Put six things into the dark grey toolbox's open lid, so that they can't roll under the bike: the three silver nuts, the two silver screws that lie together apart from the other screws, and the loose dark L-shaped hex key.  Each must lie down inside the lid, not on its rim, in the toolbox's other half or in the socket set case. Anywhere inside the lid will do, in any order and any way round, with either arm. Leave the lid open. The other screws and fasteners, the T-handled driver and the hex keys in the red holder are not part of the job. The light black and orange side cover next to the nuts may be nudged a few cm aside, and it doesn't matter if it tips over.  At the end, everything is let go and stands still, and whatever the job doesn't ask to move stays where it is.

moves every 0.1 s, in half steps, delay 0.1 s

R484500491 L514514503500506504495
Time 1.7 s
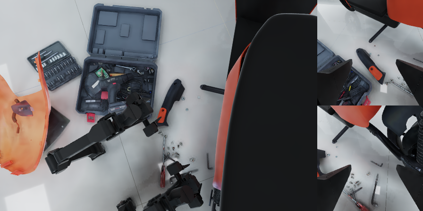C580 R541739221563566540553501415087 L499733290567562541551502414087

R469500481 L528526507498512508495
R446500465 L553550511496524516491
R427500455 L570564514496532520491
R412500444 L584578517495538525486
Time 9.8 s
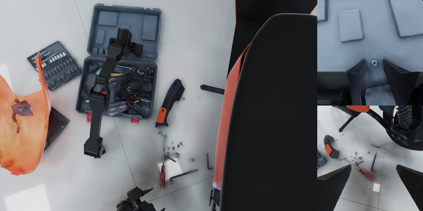C580 R503737197565564541553500415087 L461801393513585551597500475033

hold
hold
hold
L499480497
L498462495
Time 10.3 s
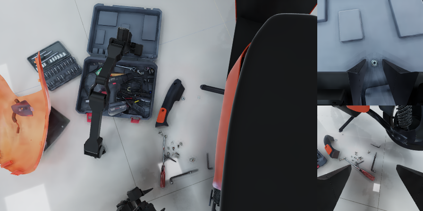C580 R503737197565564541553500415087 L460801393513585550597500475032

L502426485504500500500
L505404478507500499500
L527410456504516500500
L547426439502530501500
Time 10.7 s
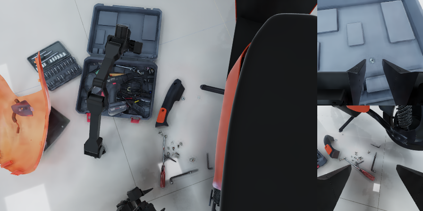C580 R503737197565564541553500415087 L462784389514583553596501473032

L570460422499542502500
L584484414499548502500
L591498411498552503500
L592502409498550503500
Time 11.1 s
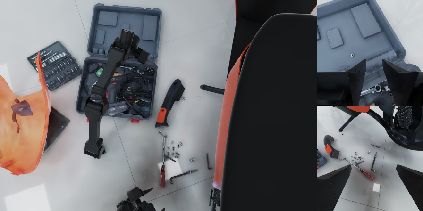C580 R503737197565564541553500415087 L478778373530584545582501443032

L591498411498550503500
L590500408496550503500
L589500410498550503500
L590500408498550503500
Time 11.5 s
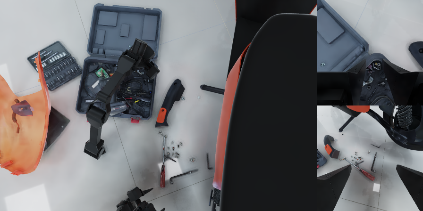C580 R503737197565564541553500415087 L496778355542586530558501419032

L589500410498548503500
L589500410499550502500
L589500410498550503500
L589502410498550503500
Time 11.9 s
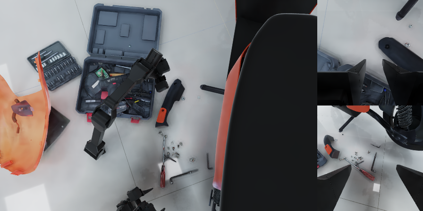C580 R503737197565564541553500415087 L514778337548587513527500404032

L589500410498548503500
L589502410496548503500
L578520425498546503500
L566536438499542502500
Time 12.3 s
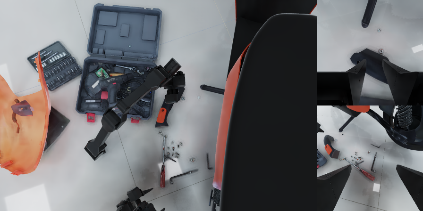C580 R503737197565564541553500415087 L531779320548588495493498400032

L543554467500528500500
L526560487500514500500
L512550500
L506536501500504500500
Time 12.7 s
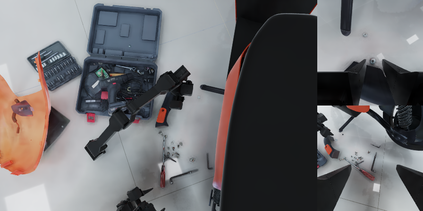C580 R503737197565564541553500415087 L537791316546588488480497402032

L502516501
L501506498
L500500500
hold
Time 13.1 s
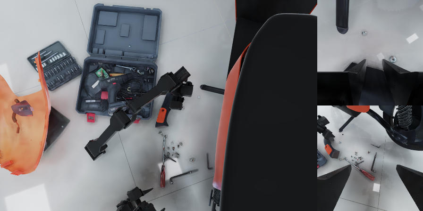C580 R503737197565564541553500415087 L537793315546588488479497402032

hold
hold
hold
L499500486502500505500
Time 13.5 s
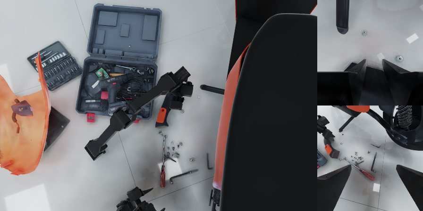C580 R503737197565564541553500415087 L538793316546588488479498402032

L497502469502500513500
L494502444504500523500
L492504432507500529500
L493504434507500529500
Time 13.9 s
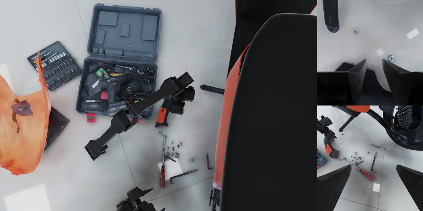C580 R503737197565564541553500415087 L536793306533594490479497402032

L494502444505500524500
L495500460503500515500
L495502472502500513500
L498502487502500505500
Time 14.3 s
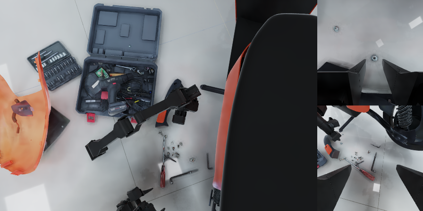C580 R503737197565564541553500415087 L536793297521598493478498402032

hold
hold
hold
hold
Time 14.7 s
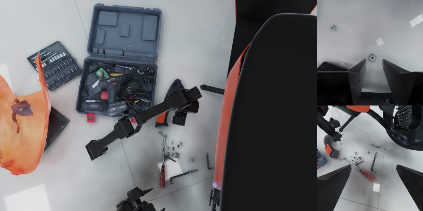C580 R503737197565564541553500415087 L536793297521598493479498402032

hold
L502518501501500503500
L502536501501500507500
L502546501502500508500
L503546502502500508500
L502534501502500505500
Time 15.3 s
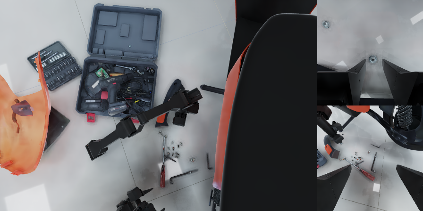C580 R503737197565564541553500415087 L536800297516599495479498402032

L500522500
L499514502501500503500
L500514500
L500508500501500503469
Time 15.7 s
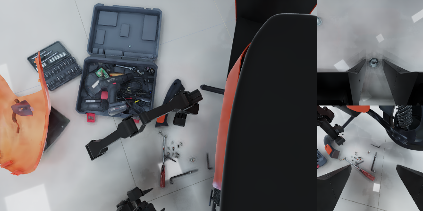C580 R503737197565564541553500415087 L536803297514599495478498402032

L498506499499500502469
L499506497499500502483
L499506497499500502488
L497506496499500502488
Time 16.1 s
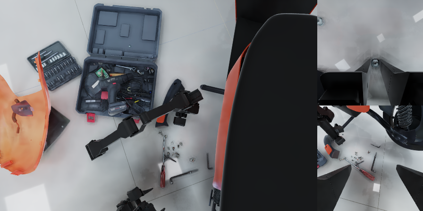C580 R503737197565564541553500415087 L536803298515599496479500402013

L499506497500500500488
L499506497
hold
L499504497
L497504496
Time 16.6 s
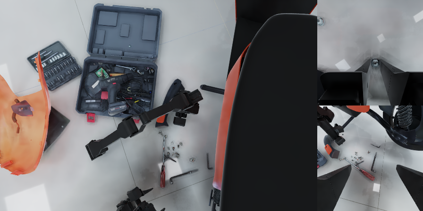C580 R503737197565564541553500415087 L536803298515599497479500402013

L498504499
L498506499
L498504499
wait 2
L497484498498500499490
L497464498497500496490
L495426497497500489490
L496392500496500482490
L486388524498490478490
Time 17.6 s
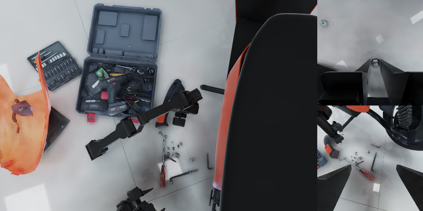C580 R503737197565564541553500415087 L535792296520598493479498402013

L475398550501482478490
L460438585503466481490
L451472608504456484490
L447492619503452486490
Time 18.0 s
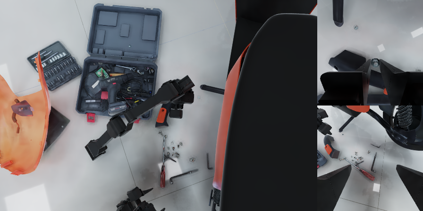C580 R503737197565564541553500415087 L528779311533594500499500400013

L446496621505452487490
L447492619506452485490
L447492619506452485490
L445492620506450485490
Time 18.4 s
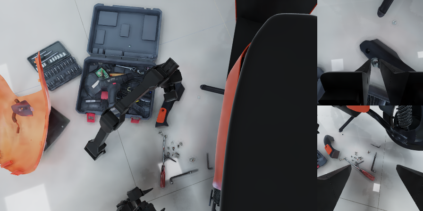C580 R503737197565564541553500415087 L517779334539591515532502405013

L441492618506448485490
L440494613507448483490
L440492608507446483490
L433492605507452488490
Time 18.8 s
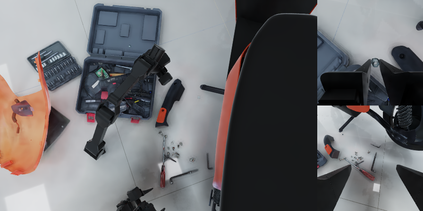C580 R503737197565564541553500415087 L506779357540586533564500423013

L428492602505458491490
L415492595506462494490
L406492592506462497490
L400500582506456497490
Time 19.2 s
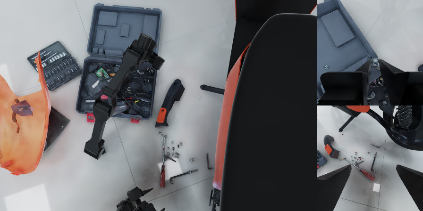C580 R503737197565564541553500415087 L490779375532583546583499444013

L395504574506452497490
L413528562504464497490
L437550552500478500490
L472566535497490501490
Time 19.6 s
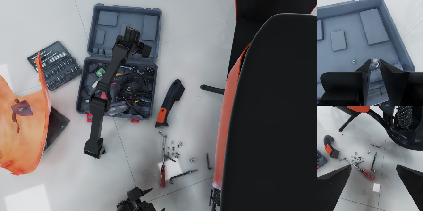C580 R503737197565564541553500415087 L472785388519582554594500466013

L492570523
L502556513499500502490
L501544510
L502528505
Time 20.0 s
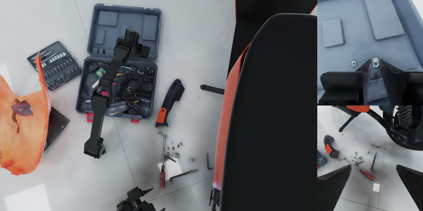C580 R503737197565564541553500415087 L472798390518584552595500467013

L498520503
L499510502500500500520
L498500503501500498520
L498496503503500499518
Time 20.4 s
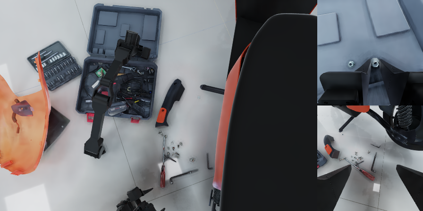C580 R503737197565564541553500415087 L472801390518584552595500467034

L498496503
L498494503
L499496502
L497496501
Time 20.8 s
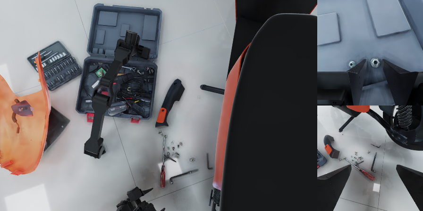C580 R503737197565564541553500415087 L472801390518583552595500467031

hold
hold
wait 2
L499478497
L498462495
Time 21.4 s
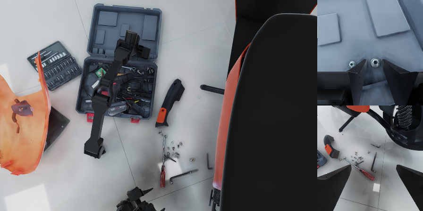C580 R503737197565564541553500415087 L472800390518583552595500467031

L502426485
L506404476503500499500
L534406455504508497500
L562422438504516497500
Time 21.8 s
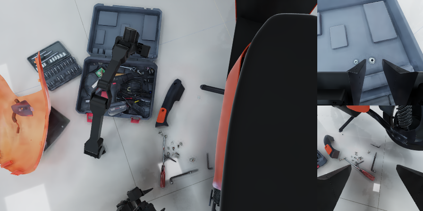C580 R503737197565564541553500415087 L473783386519582554594500466031

L584460423501522498500
L595486420500526500500
L597500419502526501500
L600500418503524499500
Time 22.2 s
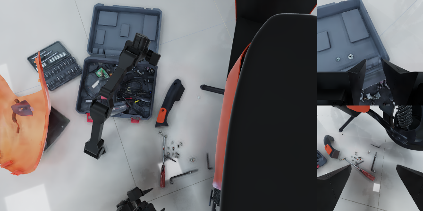C580 R503737197565564541553500415087 L492778370529582550587500451031

L597498419501524498500
L597500419501524498500
L597502419501524498500
L597500419501524498500
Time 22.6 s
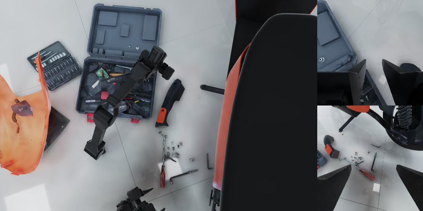C580 R503737197565564541553500415087 L512778354538581545577500436031

L597500419501524498500
L597498419503524499500
L599500420503524499500
L599498420501522498500
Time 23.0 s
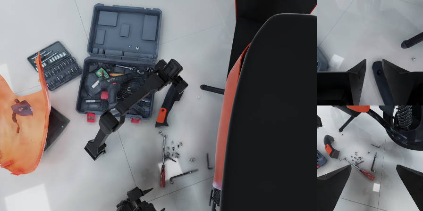C580 R503737197565564541553500415087 L532778338546580539565500424031

L598502422501524498500
L597508419500526500500
L590524429500524500500
L582536438500522500500
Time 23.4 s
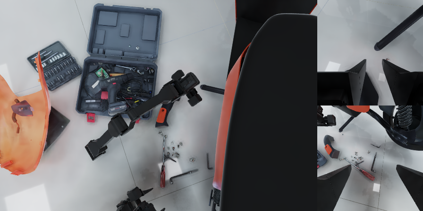C580 R503737197565564541553500415087 L551780322552579531551500414031

L558554461498512503500
L538558477498504503500
L517546494
L509534500499500502500
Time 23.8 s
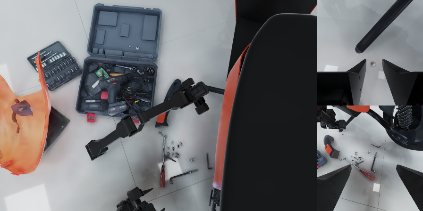C580 R503737197565564541553500415087 L559791316552581527546500411031

L503516502
L502504501
hold
hold
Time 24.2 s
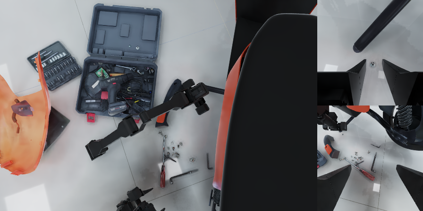C580 R503737197565564541553500415087 L560793317552581527546499411031

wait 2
L502518501499500502500
L505534503
L505546503498500503500
L503548502497500505500
L503532502
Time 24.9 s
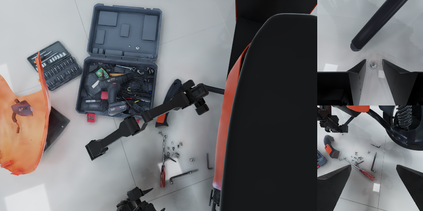C580 R503737197565564541553500415087 L560800317550583526547499411031

L503522499
L501514498
L499514497
L498510499499500502469
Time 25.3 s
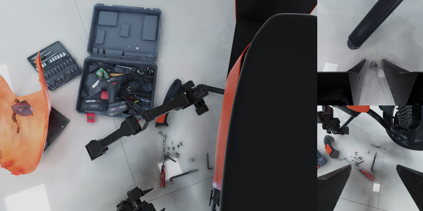C580 R503737197565564541553500415087 L561803317550582526547499411031

L498508499499500502469
L500506500501500503483
L499508497499500502493
L499508497499500502493
